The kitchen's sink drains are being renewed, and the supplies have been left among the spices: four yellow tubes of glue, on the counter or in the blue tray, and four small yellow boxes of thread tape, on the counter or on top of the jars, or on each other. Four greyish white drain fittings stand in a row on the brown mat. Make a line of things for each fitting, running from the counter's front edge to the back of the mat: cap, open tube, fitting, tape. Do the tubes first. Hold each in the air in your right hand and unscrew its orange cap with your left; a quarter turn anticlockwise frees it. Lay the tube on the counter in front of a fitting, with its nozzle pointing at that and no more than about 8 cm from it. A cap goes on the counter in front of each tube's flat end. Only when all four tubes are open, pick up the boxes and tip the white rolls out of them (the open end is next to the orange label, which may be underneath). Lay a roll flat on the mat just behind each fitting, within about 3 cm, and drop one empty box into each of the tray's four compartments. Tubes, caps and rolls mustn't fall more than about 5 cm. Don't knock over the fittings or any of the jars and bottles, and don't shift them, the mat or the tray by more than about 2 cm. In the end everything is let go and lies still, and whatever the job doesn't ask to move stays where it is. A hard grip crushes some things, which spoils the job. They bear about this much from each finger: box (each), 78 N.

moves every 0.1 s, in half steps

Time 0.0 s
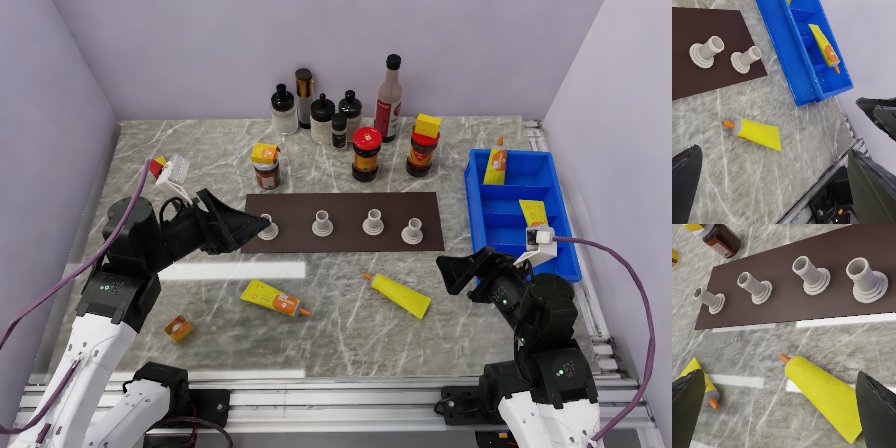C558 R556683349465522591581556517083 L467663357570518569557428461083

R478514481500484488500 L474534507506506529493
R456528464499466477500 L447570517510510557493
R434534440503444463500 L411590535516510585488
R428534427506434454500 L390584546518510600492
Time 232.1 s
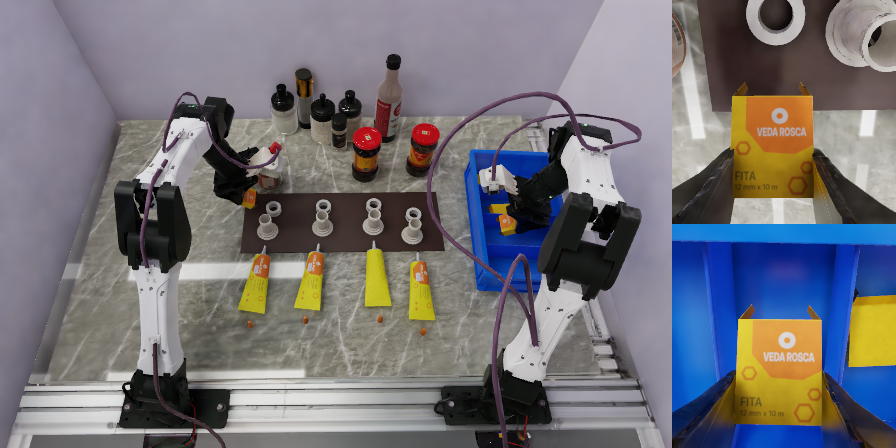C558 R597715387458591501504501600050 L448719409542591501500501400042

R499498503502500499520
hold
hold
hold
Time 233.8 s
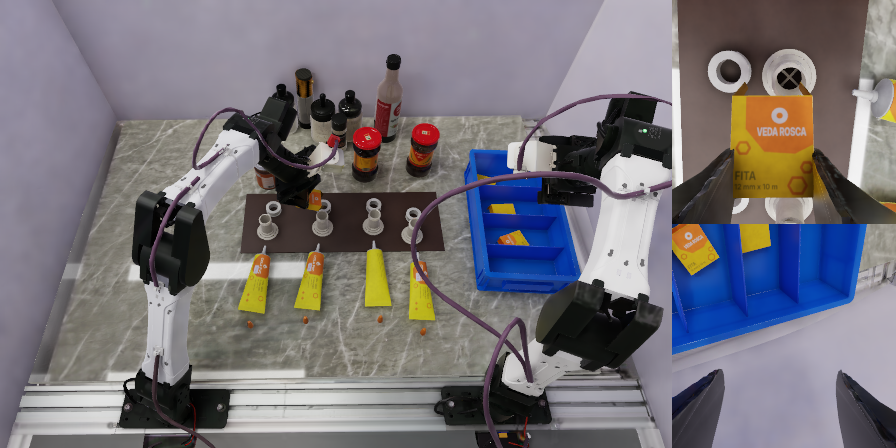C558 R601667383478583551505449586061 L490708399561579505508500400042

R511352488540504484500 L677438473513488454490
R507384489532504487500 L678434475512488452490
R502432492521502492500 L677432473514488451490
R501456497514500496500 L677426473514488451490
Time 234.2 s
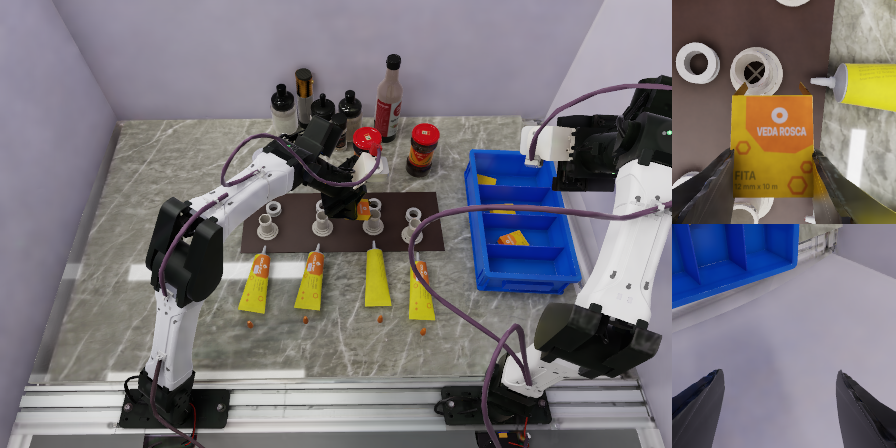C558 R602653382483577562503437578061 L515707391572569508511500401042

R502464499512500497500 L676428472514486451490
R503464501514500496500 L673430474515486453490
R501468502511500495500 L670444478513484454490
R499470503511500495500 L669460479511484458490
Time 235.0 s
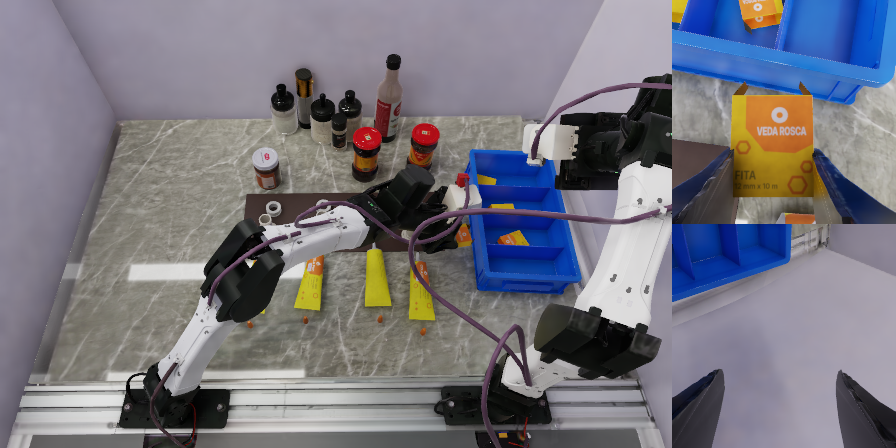C558 R603650381485575564503435576061 L566706375589545513515498401042

R499482503508500497500 L673444486513482454490
R502490506 L671454482512482455490
R502498506 L634470487510486460490
R500502504 L596484491511490465490
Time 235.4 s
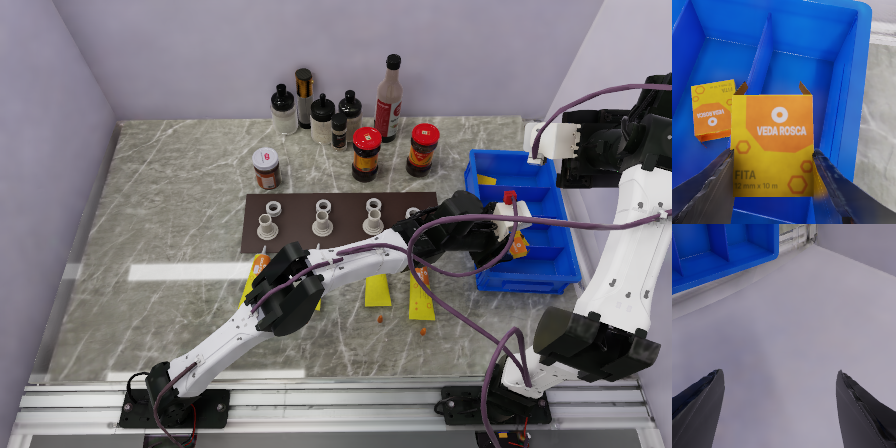C558 R603648382486573567502433574061 L590708368594531515516499401042

R499504503 L553504502508492476490
R499504503 L534508509508492479490
R500506500 L523486518507492481490
R500506500 L517476515507492484490
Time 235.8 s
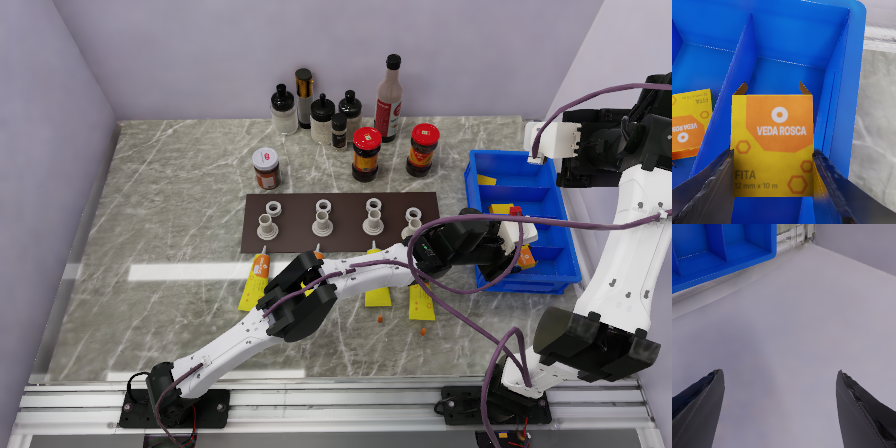C558 R603648382486573567502432574061 L595713366595527516517499401042

R500506500 L511474517506492487490
R498506501 L510474515506492487490
R498506501 L508472516506494487490
R500506500 L508472516506494487490
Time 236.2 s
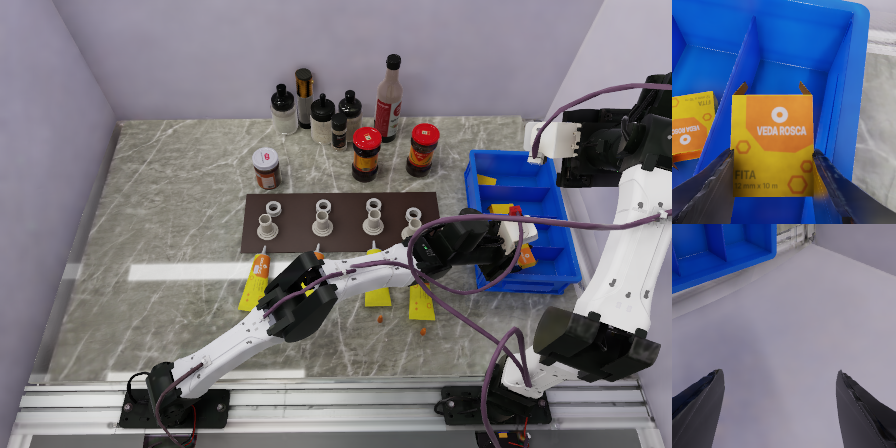C558 R603648382486573567502432574061 L595713367595526517518499402042

R500506500 L507474515504494488490
R500504500 L506478510504496491490
R498506501 L506482506503498493490
R500504500 L504486502
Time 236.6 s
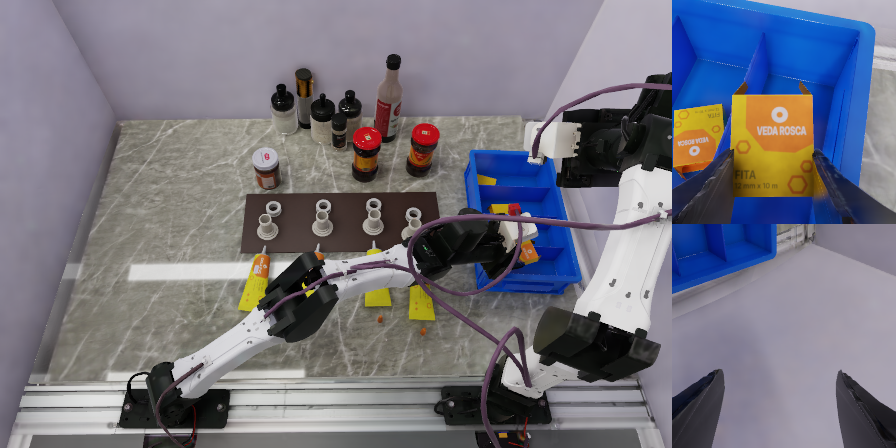C558 R603648382486573567502432574061 L596711368596522519520500402042

R500504500 L503490501
R500504500 L500496500
R498504501
R498504501
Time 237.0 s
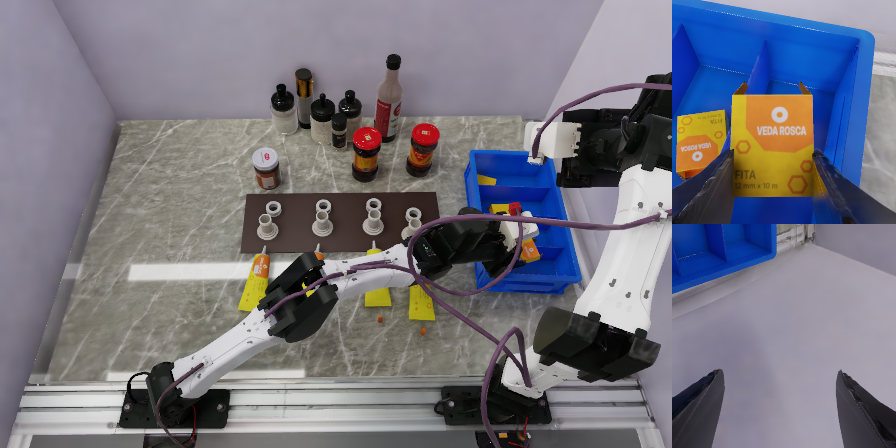C558 R603648382486573567502432574061 L596710368596521520520501402042

R500504500
R500504500
R500504500
R500504500
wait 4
L500500500500500500521
L500502500500500500521
L500500500500500500520
hold
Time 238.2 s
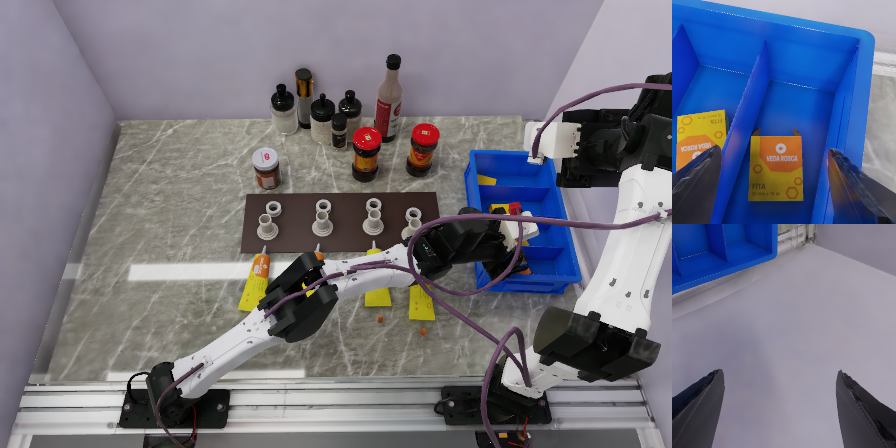C558 R603648382486573567502433574061 L596710368596521520520501402062

hold
hold
hold
L497492499499500503500
L494482499499500506500
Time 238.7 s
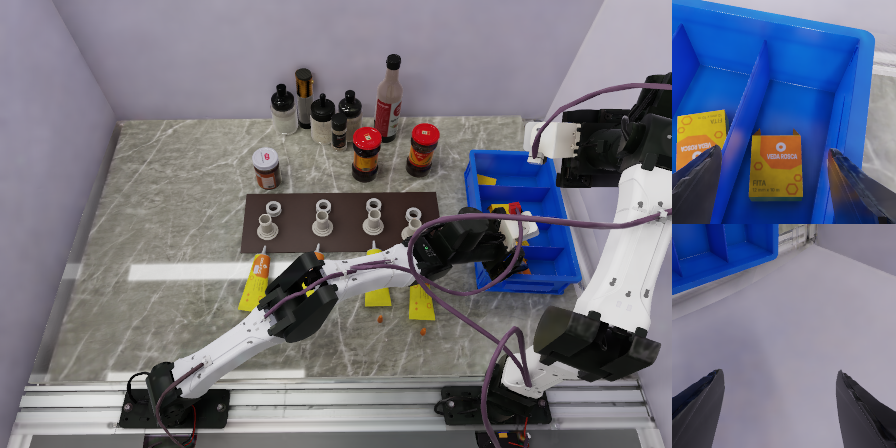C558 R603648382486573567502433574061 L596710368596521520520500402062

L480466491498502504500
L467448485497504499500
L431440473493508504507
L403416462492512505507
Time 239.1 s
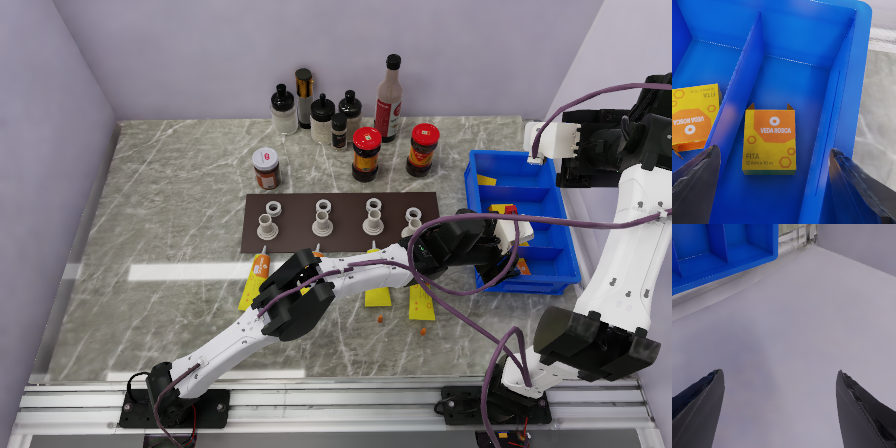C558 R603648382485573567502433574061 L591712365594528518519498402066

L378394456488514507509
L366384459486512509505
L362382462484510512506
L362392457483510518500
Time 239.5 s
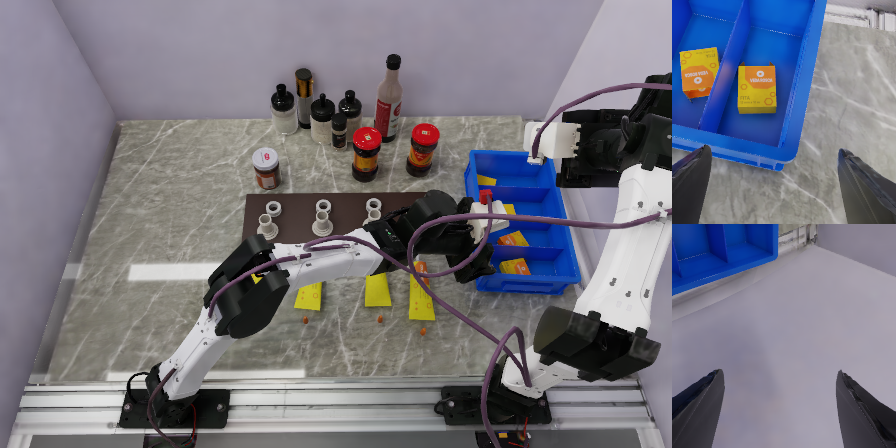C558 R603648382485573567502433574061 L573695360594533512515494401074

L390406465487508513500
L416424472492506505500
L448464481493504504500
L464502485493504507500
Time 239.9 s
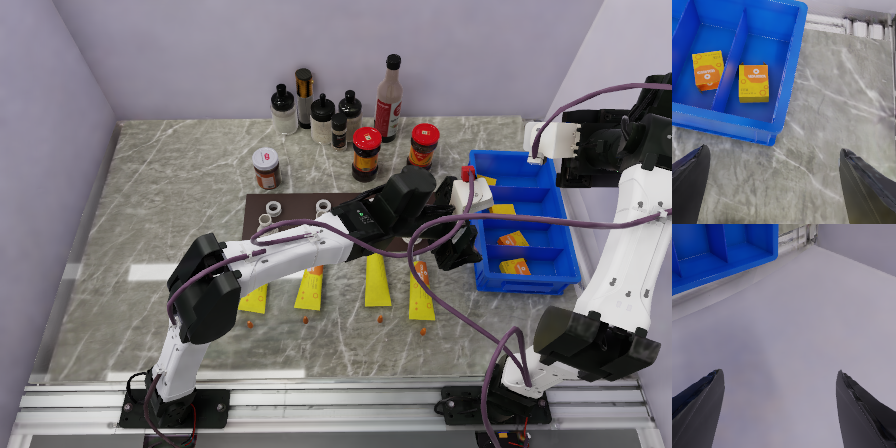C558 R603648382485573567502433574061 L563680358594532511514493401074

L475518490494504509500
L477518491494504509500
L479512492494502506500
L481508493496502505500
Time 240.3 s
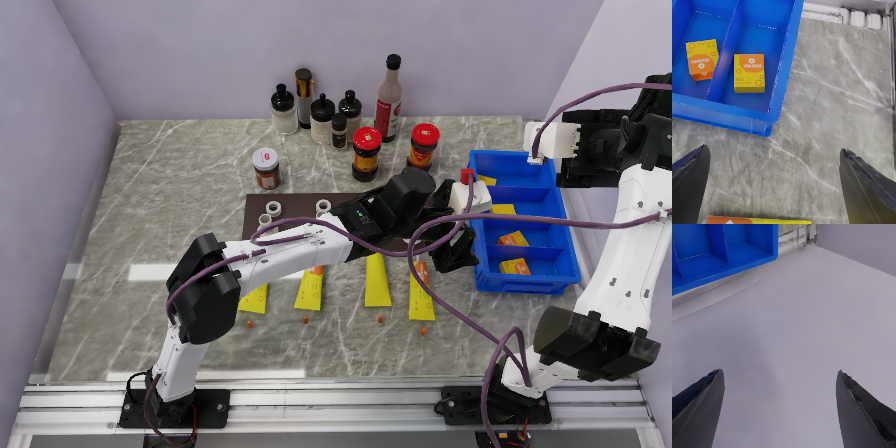C558 R603648382485573567502433574061 L562682357593535510514491401074

L482504495
L488492496
L493482497
L498482497
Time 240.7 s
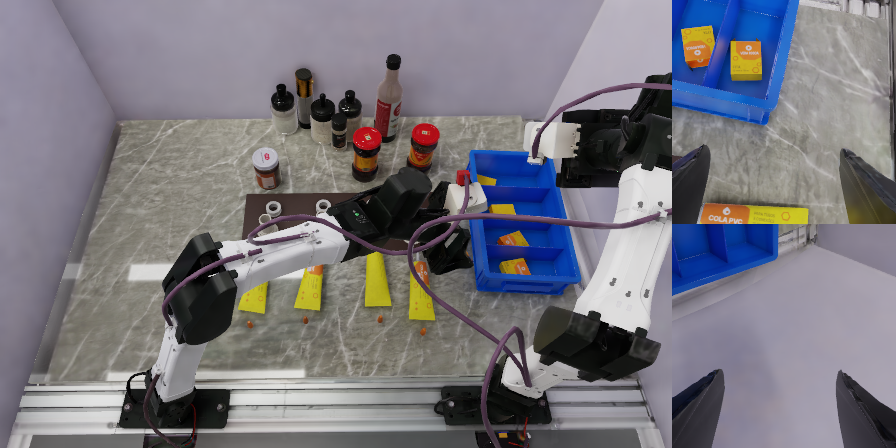C558 R603648382485573567502433574061 L560682357593536509513490401074

L499492498
hold
L503508501
L503508501
L503506501
L503506501
L503506501
L503506501
L504504502
L504504502
L503504501
L503504501
L504504502
L503504501
L503502501
L503504501
L503502501
L503502501
L501504502
L501504502
L501504502
L501504502
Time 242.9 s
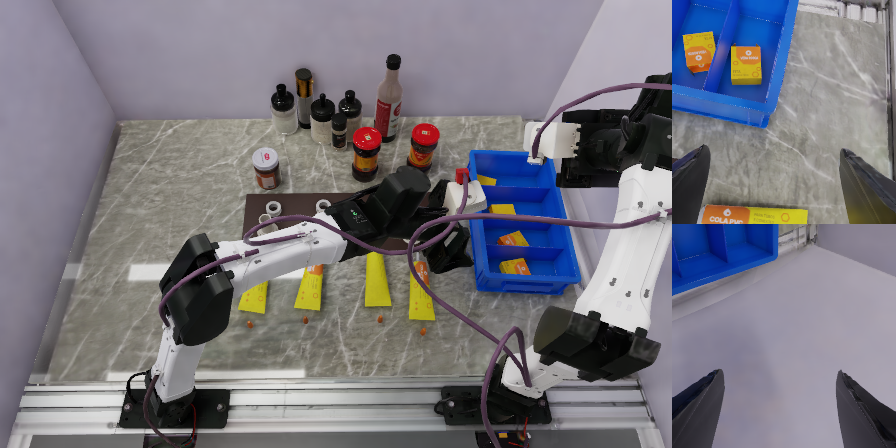C558 R603648382485573567502433574061 L560681356593535509513490401074

L501504502
L501504502
hold
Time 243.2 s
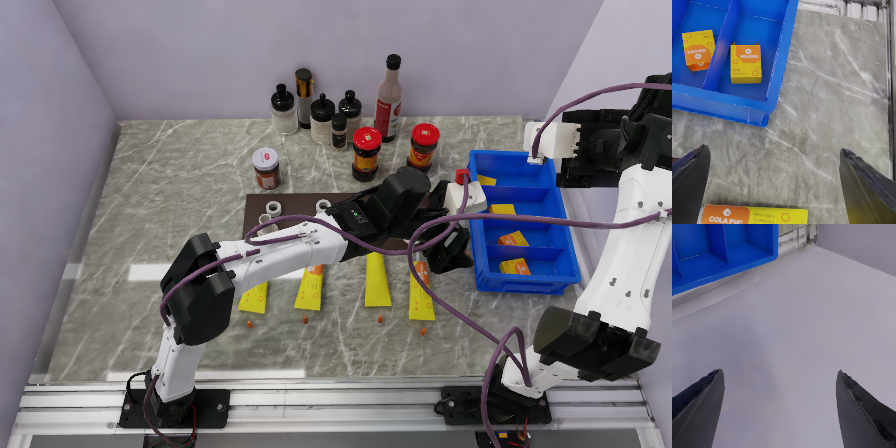C558 R603648382485573567502433574061 L560682356593536509513490401074

done
